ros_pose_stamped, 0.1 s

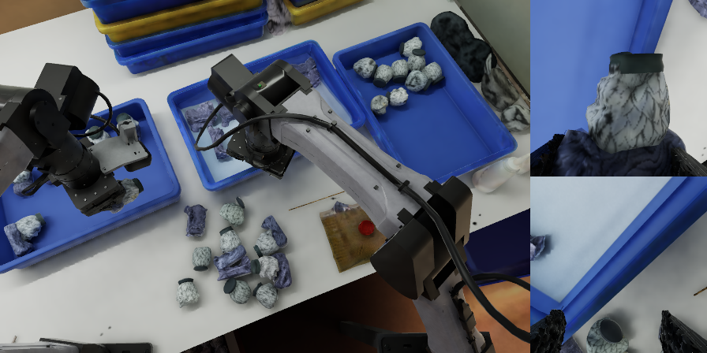R 354 8 101, 5 7 -100, -45 -89 -8, 62. L 285 273 145, -4 3 -100, -80 -60 1, 57. Camera 103 2 702, 35 -1 -94, -2 -100 0
right_pose: {position: {x: 0.3538, y: 0.0079, z: 0.1010}, orientation: {x: -0.972, y: 0.231, z: -0.018, w: 0.039}}
right_gripper: {position: 0.0617}
left_pose: {position: {x: 0.2847, y: 0.2729, z: 0.1447}, orientation: {x: -0.894, y: 0.448, z: 0.023, w: 0.004}}
left_gripper: {position: 0.0570}

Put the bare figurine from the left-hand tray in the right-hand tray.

right_pose: {position: {x: 0.3256, y: 0.0288, z: 0.1231}, orientation: {x: -0.983, y: 0.174, z: -0.038, w: 0.054}}
right_gripper: {position: 0.0621}
left_pose: {position: {x: 0.2841, y: 0.2996, z: 0.1546}, orientation: {x: -0.894, y: 0.448, z: 0.006, w: 0.003}}
left_gripper: {position: 0.0508}
